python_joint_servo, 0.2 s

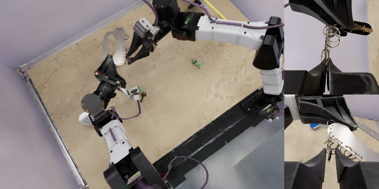R joints 33 129 112 -2 -62 -26, 418 133 224, -10 98 -16, 98 13 14, 18. L joints 2 98 45 58 60 83, 448 191 241, 53 -85 5, -2 -6 -100, 2. Camera 159 252 809, 20 -14 -97, -55 -83 0
right.servo_j([0.569, 2.249, 1.949, -0.030, -1.086, -0.457])
right.gripper.move(0.018)
left.servo_j([0.034, 1.704, 0.788, 1.014, 1.043, 1.445])
left.gripper.move(0.002)

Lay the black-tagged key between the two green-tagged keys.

right.servo_j([0.579, 2.236, 1.993, -0.194, -1.066, -0.562])
right.gripper.move(0.007)
left.servo_j([0.020, 1.641, 0.715, 1.015, 0.997, 1.452])
left.gripper.move(0.000)
